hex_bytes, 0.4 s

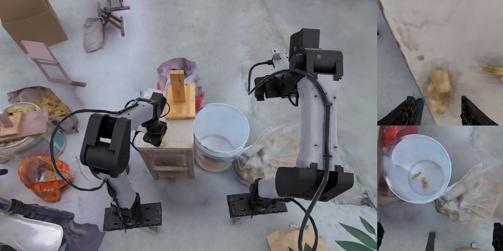R 253 522 444, -4 89 45, 100 -1 9, 94. L -150 804 421, 0 100 1, 32 -1 95, 43. Camera 834, -2 85 53, 100 2 0

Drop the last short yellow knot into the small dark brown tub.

8008008008008008000007FD80080D8008008008AF
